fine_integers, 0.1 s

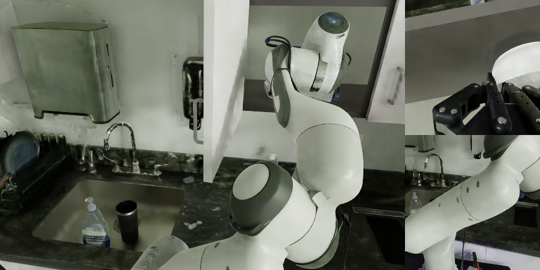R 593 -384 520, 73 0 -69, 20 96 20, 9. Camera -404 -139 835, 89 7 -45, 7 -100 0
59320,-38435,51999,3322,23101,1365,938

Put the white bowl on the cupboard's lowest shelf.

59061,-39708,51973,3437,22839,1415,0
